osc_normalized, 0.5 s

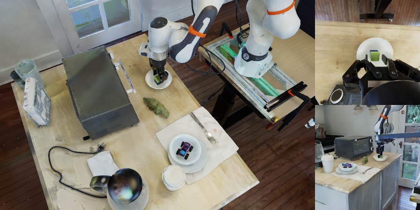R 469 -175 42, 0 0 -100, 2 100 0, 57. Camera 898 475 1015, -29 -45 -85, -84 54 1

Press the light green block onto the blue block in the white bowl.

[0.000, 0.000, 0.539, -0.004, -0.005, -0.010, -0.59]
